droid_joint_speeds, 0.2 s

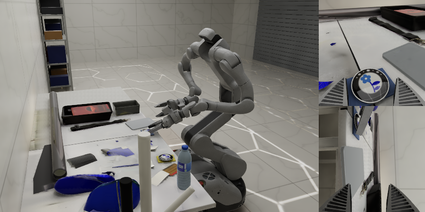R joints -62 -67 -81 -132 -26 -60 -63, 322 -170 69, 98 17 -12, 13 -3 99, 69. L joints 81 21 20 -132 -9 34 5, 448 30 25, 79 -36 -49, -42 -91 0, 89. Camera 976 1689 831, -32 -88 -34, -94 34 0

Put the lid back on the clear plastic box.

[-0.40, 0.37, 0.50, 0.60, -0.31, 0.30, -0.01, 0.41, 0.00, 0.00, 0.00, 0.00, 0.00, 0.00, 0.00, 0.25]
